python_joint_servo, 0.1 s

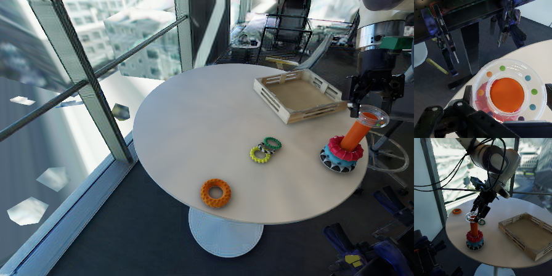R joints -12 19 -1 -114 7 98 9, 434 -70 197, -53 23 -82, 40 92 0, 84. Camera 283 505 537, 61 -33 -72, -48 -88 0
arm.servo_j([-0.209, 0.329, -0.014, -1.988, 0.118, 1.715, 0.150])
arm.gripper.move(0.084)

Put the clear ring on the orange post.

arm.servo_j([-0.209, 0.371, -0.014, -1.994, 0.120, 1.761, 0.143])
arm.gripper.move(0.044)
